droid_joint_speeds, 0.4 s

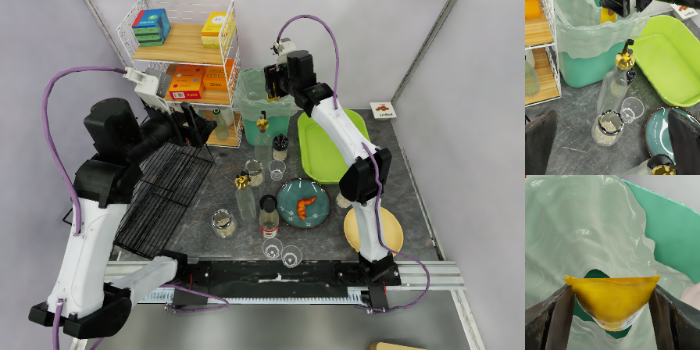R joints 26 131 136 -26 1 -2, 577 -12 295, 84 42 -33, 45 -89 1, 55. L joints -14 60 84 -35 16 -8, 289 180 432, 85 -51 -16, -48 -86 20, 84. Camera -114 17 859, 50 2 -86, 0 -100 -2

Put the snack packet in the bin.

[0.00, 0.00, 0.01, 0.00, 0.00, 0.00, 0.38, 0.00, 0.00, 0.00, 0.00, 0.00, 0.00, 0.00]
